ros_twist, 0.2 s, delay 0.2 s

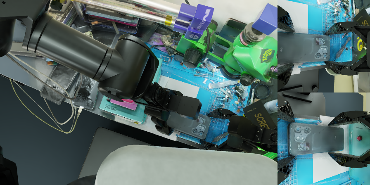R 269 -128 4, 1 60 -80, 100 -2 0, 80. L 271 -34 20, -1 -50 -87, -100 3 0, 75. Camera 151 55 838, 19 6 -98, 32 -95 0

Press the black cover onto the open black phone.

right_twist: {linear: {x: 0.002, y: -0.001, z: 0.000}, angular: {x: 0.00, y: 0.00, z: 0.00}}
right_gripper: {position: 0.066}
left_twist: {linear: {x: 0.000, y: -0.002, z: -0.015}, angular: {x: 0.00, y: 0.00, z: 0.00}}
left_gripper: {position: 0.060}
